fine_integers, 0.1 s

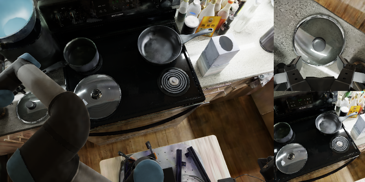R 577 455 123, 0 0 -100, -37 93 0, 65. Camera 63 24 1038, 32 -14 -94, -39 -92 0
57739,45473,12255,-5924,30840,66,6506

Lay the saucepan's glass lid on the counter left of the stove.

done
